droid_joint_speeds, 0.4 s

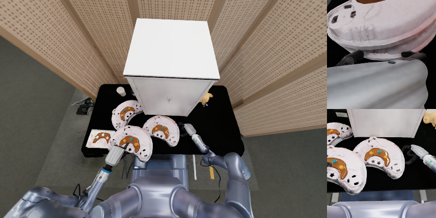R joints 33 -102 -5 -55 -79 57 28, 370 -182 23, -11 75 -65, 99 14 0, 75, tips 3 89 127, -6 150 141, -14 88 86, -30 82 72, -47 87 66. L joints -5 -83 23 -101 101 94 41, 216 224 153, 25 -33 -91, 91 -24 34, 67, tips -14 97 127, -8 150 141, 8 84 88, 24 83 75, 41 91 65. Camera 222 -24 901, 37 -1 -93, 0 -100 2

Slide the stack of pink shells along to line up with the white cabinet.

[-0.01, 0.00, -0.01, 0.06, -0.03, 0.01, 0.05, 0.20, 0.000, 0.000, 0.000, 0.000, 0.000, 0.000, 0.000, 0.000, 0.000, 0.000, 0.000, 0.000, 0.000, 0.000, 0.000, 0.00, 0.00, 0.00, 0.00, 0.00, 0.00, 0.00, 0.76, 0.000, 0.000, 0.000, 0.000, 0.000, 0.000, 0.000, 0.000, 0.000, 0.000, 0.000, 0.000, 0.000, 0.000, 0.000]
